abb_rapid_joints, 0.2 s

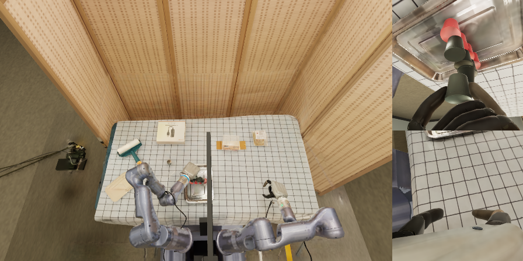R joints 8 -56 0 -112 -70 62 3, 277 -348 121, 13 63 -77, 98 -20 0, 42, tips -3 93 121, -16 128 142, -25 79 102, -36 78 79, -53 79 71. L joints -79 -85 1 -117 16 74 53, 353 58 108, -23 -49 -84, 91 -42 0, 23, tips 32 94 112, 60 115 132, 54 76 86, 61 79 67, 72 81 52. Camera -83 13 1416, 50 3 -86, 3 -100 -2
T_ROB_R: MoveAbsJ [8.1,-56.2,0.1,-111.7,-70.3,62.4,2.7], vmax, fine, tool0;
T_ROB_R: g_MoveTo 42.3;
T_ROB_R: Set_thumb [-2.9,92.7,121.0];
T_ROB_R: Set_index [-15.6,127.6,141.5];
T_ROB_R: Set_middle [-25.5,78.7,102.4];
T_ROB_R: Set_ring [-36.2,78.3,78.6];
T_ROB_R: Set_little [-52.7,78.6,71.1];
T_ROB_L: MoveAbsJ [-79.4,-84.9,1.5,-117.4,15.8,74.4,53.5], vmax, fine, tool0;
T_ROB_L: g_MoveTo 23.0;
T_ROB_L: Set_thumb [31.8,94.1,111.7];
T_ROB_L: Set_index [60.4,115.4,132.4];
T_ROB_L: Set_middle [53.6,76.4,85.7];
T_ROB_L: Set_ring [60.8,79.2,67.3];
T_ROB_L: Set_little [71.5,81.3,51.8];

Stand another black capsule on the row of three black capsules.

T_ROB_R: g_MoveTo 48.3;
T_ROB_R: Set_thumb [-2.9,92.8,120.8];
T_ROB_R: Set_index [-15.6,127.3,141.5];
T_ROB_R: Set_middle [-25.4,78.7,102.3];
T_ROB_L: MoveAbsJ [-80.1,-86.0,0.9,-117.0,14.8,75.0,53.9], vmax, fine, tool0;
T_ROB_L: g_MoveTo 6.5;
T_ROB_L: Set_thumb [31.8,94.0,111.8];
